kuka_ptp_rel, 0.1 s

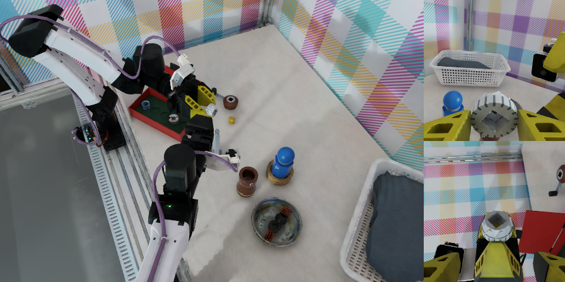R joints 58 61 31 23 7 93, 218 -3 258, 64 76 -12, -9 -8 -99, 55. L joints -32 63 22 44 31 -8, 248 53 250, 47 -88 4, -88 -46 12, 33. Camera 46 -413 865, 23 50 -83, 91 -42 0

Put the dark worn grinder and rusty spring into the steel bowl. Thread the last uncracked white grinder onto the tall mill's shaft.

R: PTP_REL {A1 -0.51, A2 2.40, A3 1.06, A4 1.32, A5 -0.40, A6 -0.05}
R: GRIP(55.9)
L: GRIP(27.2)
